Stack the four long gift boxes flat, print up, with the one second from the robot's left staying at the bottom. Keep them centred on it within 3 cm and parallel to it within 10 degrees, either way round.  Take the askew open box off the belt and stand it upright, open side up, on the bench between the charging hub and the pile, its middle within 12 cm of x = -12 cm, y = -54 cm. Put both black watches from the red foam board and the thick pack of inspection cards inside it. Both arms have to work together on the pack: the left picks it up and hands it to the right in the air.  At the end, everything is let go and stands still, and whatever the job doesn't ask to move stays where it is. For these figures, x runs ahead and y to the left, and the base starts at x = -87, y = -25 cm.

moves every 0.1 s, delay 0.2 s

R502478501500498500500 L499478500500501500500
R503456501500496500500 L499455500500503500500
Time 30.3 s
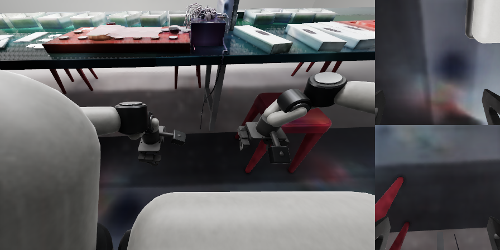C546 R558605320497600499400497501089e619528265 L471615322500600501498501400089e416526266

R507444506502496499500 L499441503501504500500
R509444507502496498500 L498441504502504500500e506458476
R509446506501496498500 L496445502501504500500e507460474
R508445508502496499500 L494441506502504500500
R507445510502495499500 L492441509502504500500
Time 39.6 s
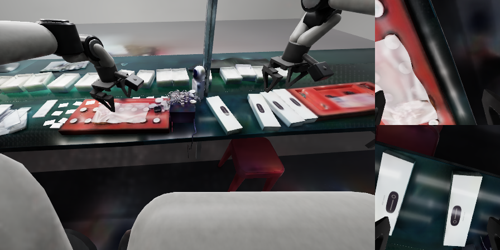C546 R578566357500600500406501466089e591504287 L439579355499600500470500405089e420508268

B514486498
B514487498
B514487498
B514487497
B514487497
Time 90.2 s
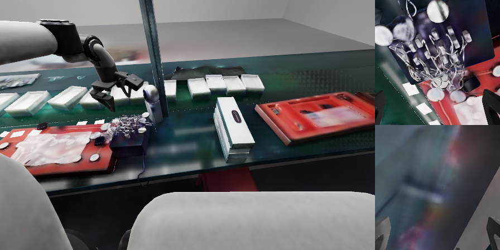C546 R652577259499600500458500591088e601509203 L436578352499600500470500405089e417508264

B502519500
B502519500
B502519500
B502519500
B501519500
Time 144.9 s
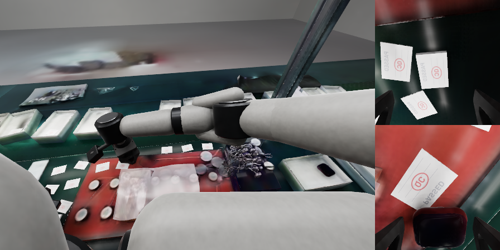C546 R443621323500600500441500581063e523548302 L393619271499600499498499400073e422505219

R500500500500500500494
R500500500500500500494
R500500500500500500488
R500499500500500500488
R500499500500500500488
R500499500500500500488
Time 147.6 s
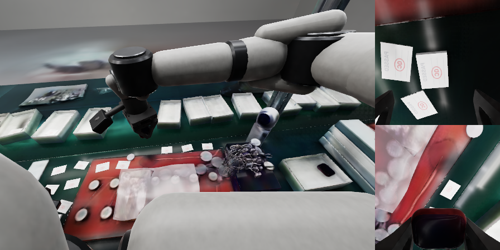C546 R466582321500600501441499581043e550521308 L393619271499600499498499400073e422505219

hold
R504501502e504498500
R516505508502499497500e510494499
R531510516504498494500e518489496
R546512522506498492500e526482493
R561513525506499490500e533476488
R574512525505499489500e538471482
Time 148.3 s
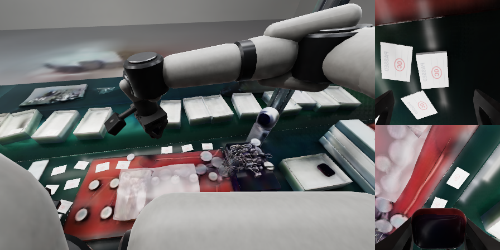C546 R478587325508600503441502581043e557517305 L393619271499600499498499400073e422505219

R584508523504501489500e542467475
R590502517503503491500e544465468
R592498509502504494500e546465460
R589495499500505497500e544467452
R582492489499507501500e541471446
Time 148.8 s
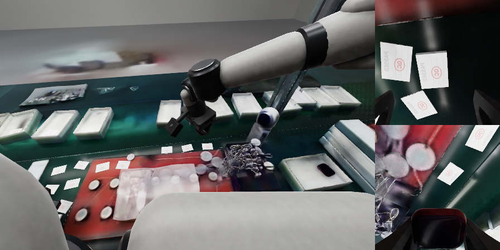C546 R522593333526596506444510582043e576504292 L393619271499600499498499400073e422505219

R570491480500509505500e537475441
R557491474500509508500e533481439
R542492472500509511500e527488440
R528493474502508513500e522493444
R516494476503507514500e517498449
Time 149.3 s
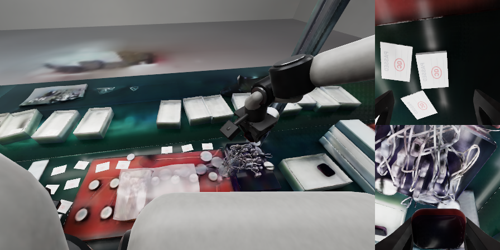C546 R558591321517599498458509590043e595493264 L393619271499600499498499400073e422505219

R506494480503506513500e513501458
R501495487503504510500e509502469
R498496493502501506500e505501482
R497497498501500503500e502500493
R497497501
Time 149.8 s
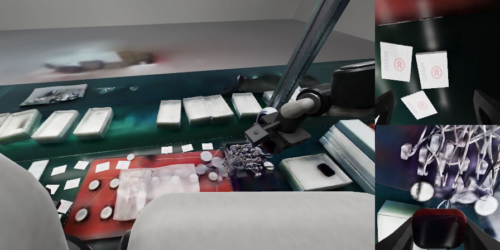C546 R562591312501600499466501594043e601493248 L393619271499600499498499400073e422505219

R497498501
R497498501
R497498501
R497498501
R498499500
R498499500
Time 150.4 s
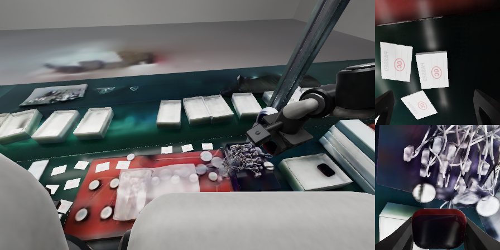C546 R562590312501600500466501594043e602493247 L393619271499600499498499400073e422505219

R499499501
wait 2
R508502505501501501500e503502499
R531510516503503503500e510510495
R567523521504507503500e517519490
R600537509502511501500e520524484
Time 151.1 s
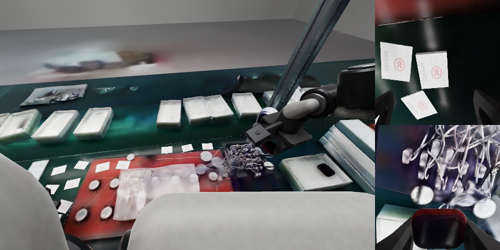C546 R564591315497600502464497593043e604495245 L393619271499600499498499400073e422505219

R611546482498511499500e517522480
R601545461494510498500e512517480
R567531462494507498500e506509486
R527513480497503499500e502503494
R503502496
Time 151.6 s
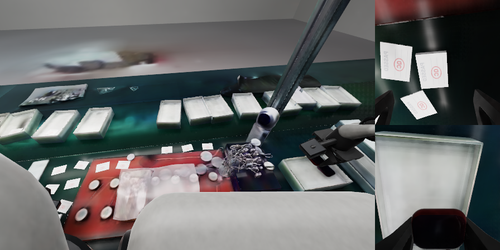C546 R612610308500600500479500598043e610503238 L393619271499600499498499400073e422505219

R500499502
hold
hold
hold
hold
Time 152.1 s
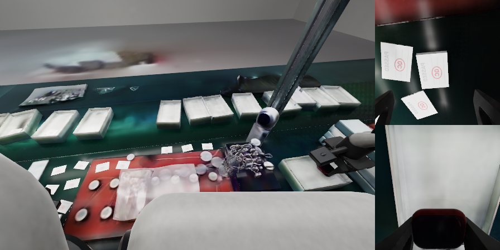C546 R613610307500600500480500598043e611504238 L393619271499600499498499400073e422505219

R500510500e501501508
R501529499e503505522
R502536496499499499500e504508526
R503523493e503505515
R502507495
R504500499
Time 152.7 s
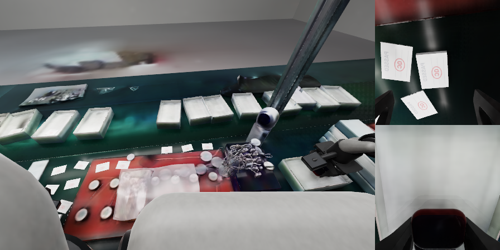C546 R611620307499600500476500597043e611506244 L393619271499600499498499400073e422505219

R504500500
R504500500
R504500500
R503499500
R502500499
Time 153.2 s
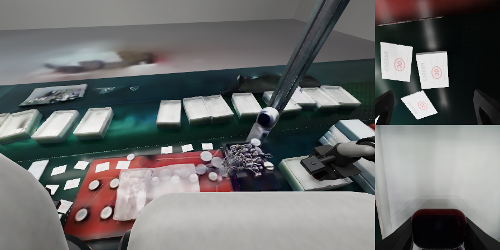C546 R612620307499600500477500597043e611506245 L393619271499600499498499400073e422505219

R501500499
R500499500500500500525
R500498500500500500525
R500492499500500500517
R500486499
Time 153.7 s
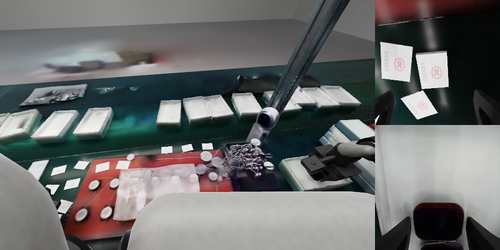C546 R612620307500600500477500597065e611506243 L393619271499600499498499400073e422505219

R500473499
R498464499
R488457500
R478454499
R482472499
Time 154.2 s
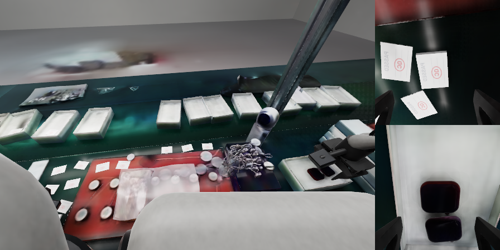C546 R611605306501600499477501597066e610504235 L393619271499600499498499400073e422505219

R495489501
R501499498
R501500498
R500500498
R500500498
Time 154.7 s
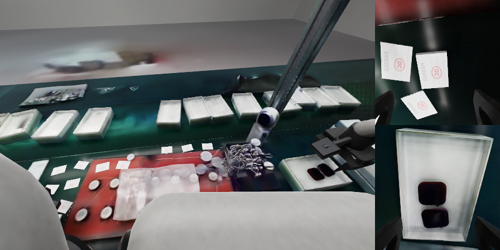C546 R607600307500600501477499597066e609503229 L393619271499600499498499400073e422505221

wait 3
L501507501501497499500e497500507
L502521501501493499500e493502520
L503526498499492500500e491504524
L504516496498496500500e495502514
L501504499
hold
hold
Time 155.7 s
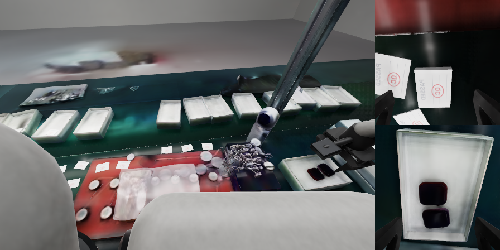C546 R607600307500600501477499597066e609503229 L394626271500600499506499400073e420506226

hold
hold
hold
L500502500500500500482
L500504500500500500482
L499506499500500500491
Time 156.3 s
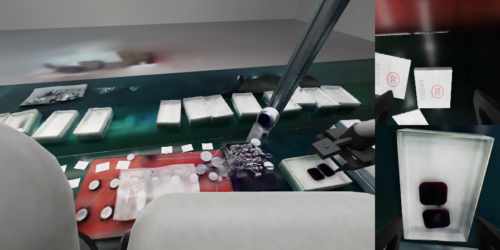C546 R607600307500600501477499597066e609503229 L394627271500600500506500400059e420506227

L499504500
L499503498
L499502499
L499502498
L500502498
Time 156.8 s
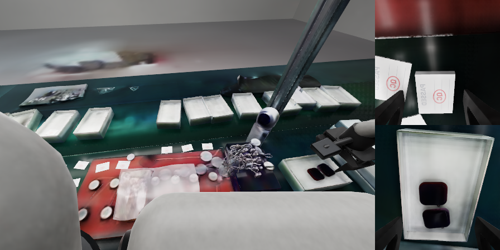C546 R607600307500600501477499597066e609503229 L393628272500600500506500400054e419506228

L499503499
L499503499
L500500500
hold
L500499499
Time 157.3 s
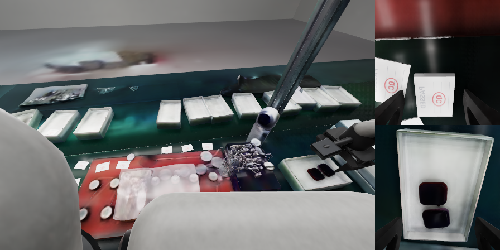C546 R607600307500600501477499597066e609503229 L393629272500600501507501400054e419506229

L500498499
L500497499
L500498499
L500499499500500500495
L500499499500500500495
L500499499500500500490
L500499499499501500490
L501499499500500500490
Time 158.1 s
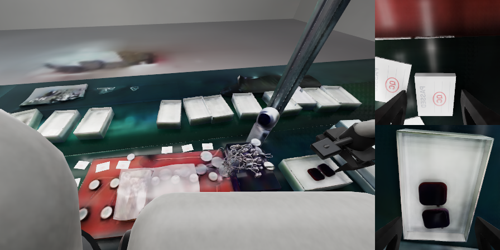C546 R607600307500600501477499597066e609503229 L393629272500600501507501400046e419506229

L500499499500500500490
L500499500500500500490
L500499502500501500490
L500499501500501500490
L500499501500500500495
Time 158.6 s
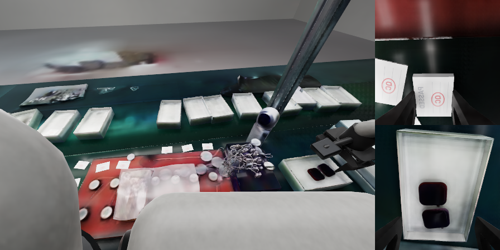C546 R607600307500600501477499597066e609503229 L394629271500600501507501400032e419506228

L500499501500500500495
L500493501500500500495
L500487500500500500505
L500473501
L501462501
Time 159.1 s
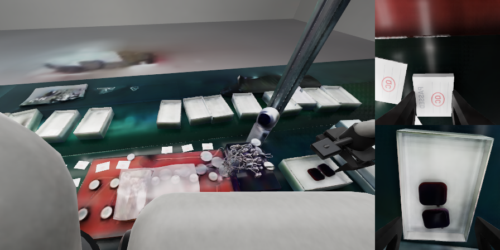C546 R607600307500600501477499597066e609503229 L393627271499600500507500400032e420506226

L500457502501500492500
L500458501499500484500
L497457516498500482500
L500457532499501481500
L503457541499502480500
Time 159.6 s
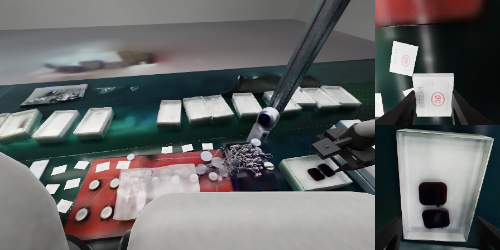C546 R607600307500600501477499597066e609503229 L394606273517598499507497400032e423504219

L504460539497502480500
L503460539497502481500
L504461539497502481500
L503479522498501488500
L502498506499501496500
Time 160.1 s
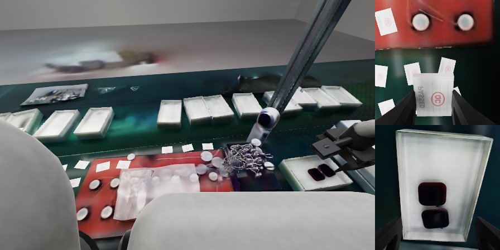C546 R607600307500600501477499597066e609503229 L394581296551586496503494400032e418504233

L501505496
L501502499
L501502499
L501502499
hold
hold
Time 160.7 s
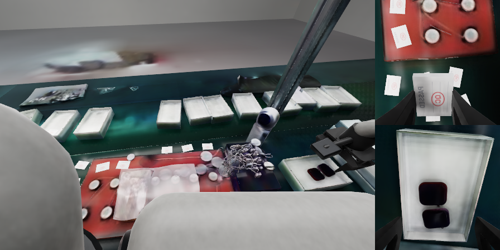C546 R607600307500600501477499597066e609503229 L395582296553585495501493400032e416506239

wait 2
L510502507500502498500e499501504
L539509523501506490500e497506514
L581517541503512478500e494514529
L623522550503516466500e492525543
L652516544501517456500e493536551
L666499529498515448500e496547552
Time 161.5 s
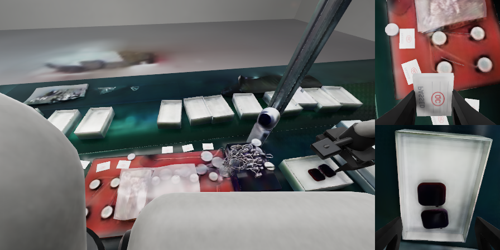C546 R607600307500600501477499597066e609503229 L422587309572568489487498401032e415511246

L601496510497509468500e498532531
L595482501494506465500e501537528
L606457501489502453500e505549530
L624436492483506440500e511565535
L593433488480505445500e515565528
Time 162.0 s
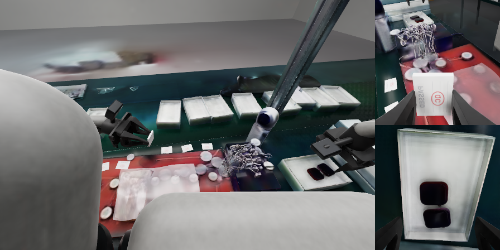C546 R607600308500600501476499597066e609503229 L491576318596486474475509403032e415533265

L554436498481501455500e515554516
L529448502484500466500e513540509
L515468502490500479500e509525505
L505488502496500492500e504510502
L500496503
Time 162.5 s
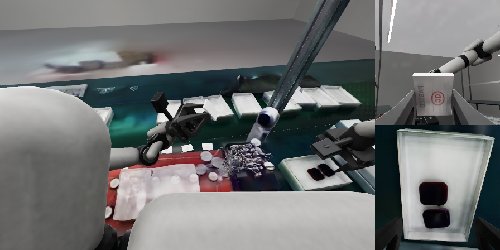C546 R607600307500600501477499597066e609503229 L515552316567428482474500404032e420554274

L499497503
L500498502
L500499502
L500499503
L500498502
L500498501
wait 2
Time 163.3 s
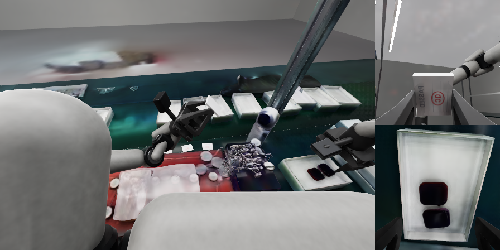C546 R607600307500600501477499597066e609503230 L515552316566427482474500403032e421556275

R490493509503496502500e500499502
R460474532511486507500e500496506
R418449554521472514500e499493512
R377421561529459520500e498489517
R418448532517473513500e499492512
R412443512516471513500e498492512
R388426495519461518500e496489514
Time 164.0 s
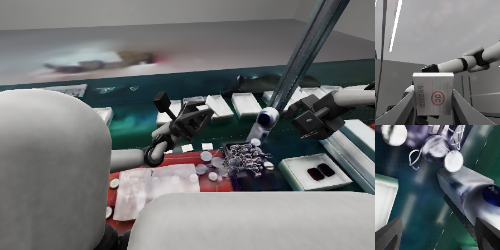C546 R569575327472593525443463573066e608500234 L514552316567427483475500403032e421556275

R410440493515469514500e497491511
R426452476511473511500e496492510
R434456467509473511500e496492509
R439458466508474509500e496492508
R474483483503488504500e498496505
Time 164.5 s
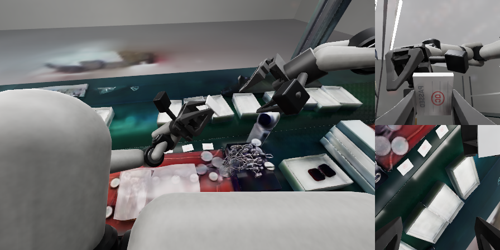C546 R526545318437575521429434524066e607497238 L515552316567427482475500403032e421556275

R496498497
hold
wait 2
R491511502e499498509
R476531506499501500500e495497526
R471537505e493496532
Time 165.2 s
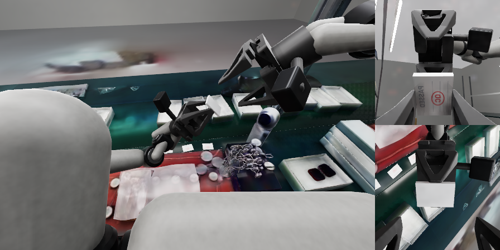C546 R520546316434573518430431519066e606495243 L515552316567427482475500403032e421556275

R480520497e496498519
R493503498
R499498502
R500498502
R500499502
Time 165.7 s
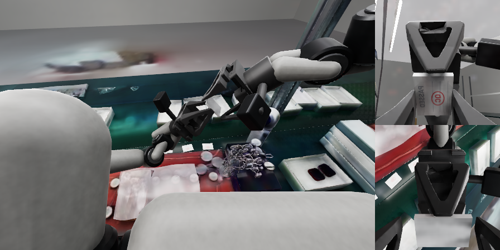C546 R514554316434573516429432520066e604494249 L515552316567427482475500403032e421556275

hold
hold
R500499500500500500495
R500499500500500500495
R500499500500500500490
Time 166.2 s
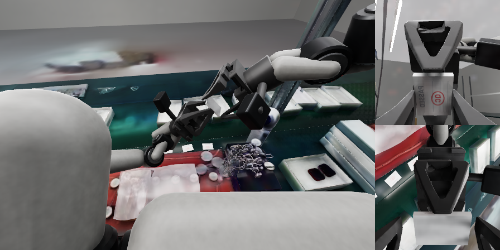C546 R514554317434573517429432520065e604494249 L515552316567427482475500403032e421556275

R500499500500500500490
R500500499500500500490
R500500500500500500490
R500500500500500500490
R500500499500500500490
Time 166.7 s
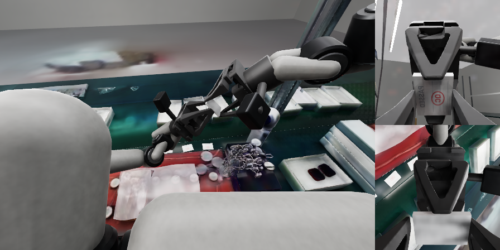C546 R513553317434573517429432519047e604494249 L515552316566427482475500403032e421556275

R500500499500500500490
R500500500500500500495
R500499500500500500495
R500500500500500500495
R500500500500500500505
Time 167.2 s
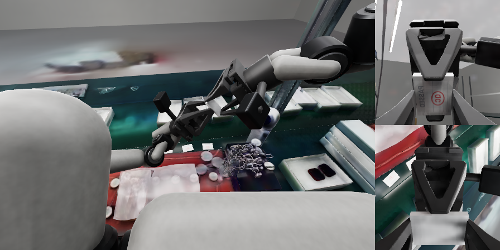C546 R513553317434573517430432519045e604494249 L515552316566427482475500403032e421556275

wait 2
L500499500500500500532
L500499500500500500532
L499500500499500500521
L500500500
hold
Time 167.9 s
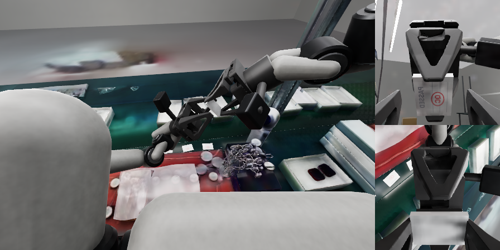C546 R513553317434573517429432519045e605494249 L514552317567428483475500403062e421556275

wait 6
R505494499
R509489497
R521477494
R529466493
R521475499
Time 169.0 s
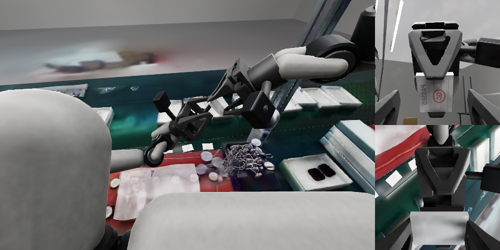C546 R518549314434573516429432520045e605495245 L514552317567427483475500403062e420556275

R509491502
hold
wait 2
R509506505498503498500e500500499
R533527520494514493500e502503498
R568554534489528486500e504507496
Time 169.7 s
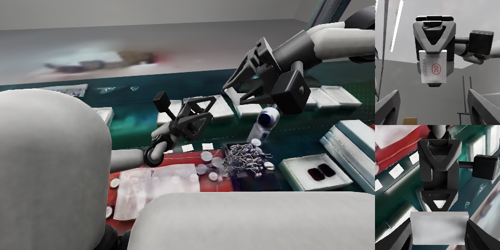C546 R523545315435574518429432520045e606496239 L514552317567427483475500403062e420556275

R601578532483538480500e506510494
R623591513478543477500e506511491
R627591486475542476500e505511490
R616579464475538477500e504510490
R591558455479530482500e503507491
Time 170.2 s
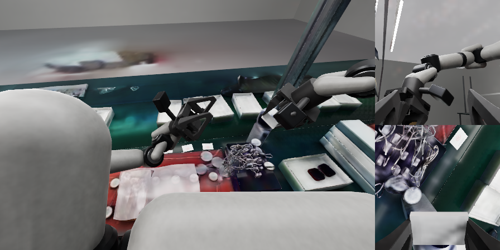C546 R572583323479596518444473578045e608499237 L514552317567427483475500403062e420556275

R556534465487518489500e501504494
R524511487495507495500e500501497
R506500500
R503498502
R503500499
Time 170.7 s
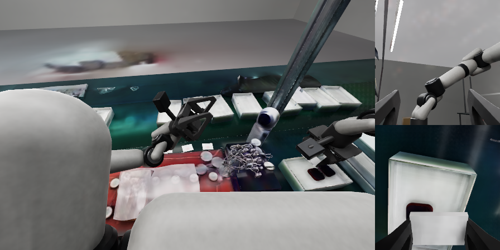C546 R597600311499600501466499594045e609502234 L514552317567427483475500403062e420556275

R503500500
R503500500
R502500499
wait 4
R501512500e501500508
R502539499e504504527
R500562495e507510542
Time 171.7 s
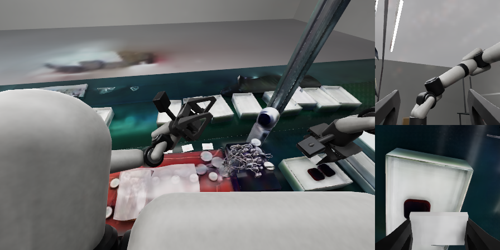C546 R598601311500600501467499594045e609503237 L514552317567427483475500403062e420556275

R497556490e506512537
R496528493e503507519
R498506500
R500499505
R500499504
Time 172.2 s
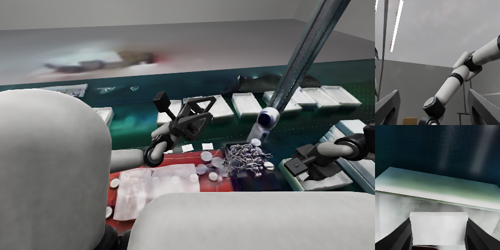C546 R598621307500600498467502595045e611506247 L514552317567427483475500403062e420556275

R500498504
R500499502
R499499502
hold
hold
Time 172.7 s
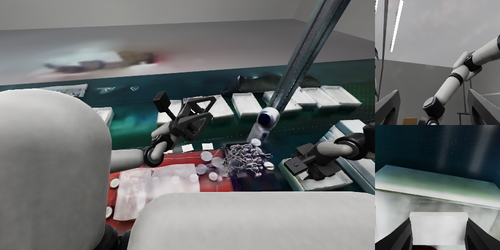C546 R598621308500600499467501594045e611506247 L514552317567427483475500403062e420556275

hold
hold
R500499500500500500514
R500499500500500500513
R500492500500500500509
R500486500
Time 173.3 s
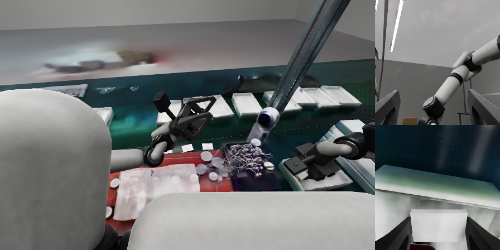C546 R598620308500600500467500594056e611505245 L514552317567427483475500403062e420556275

R500473499
R498464498
R498456500
R499455500
R498473499
